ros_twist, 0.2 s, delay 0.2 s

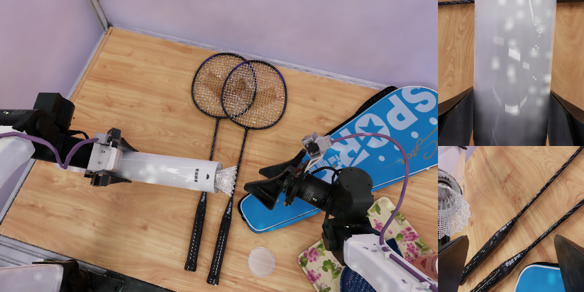R 335 -36 122, 28 95 -16, 68 -31 -66, 87. L 279 255 131, 19 -81 -56, -98 -12 -15, 64. Camera 145 6 745, 36 10 -93, 28 -96 0

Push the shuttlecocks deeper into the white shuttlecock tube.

right_twist: {linear: {x: -0.002, y: 0.000, z: 0.001}, angular: {x: 0.01, y: -0.03, z: 0.00}}
right_gripper: {position: 0.087}
left_twist: {linear: {x: 0.000, y: 0.000, z: 0.000}, angular: {x: 0.00, y: 0.00, z: 0.00}}
left_gripper: {position: 0.054}
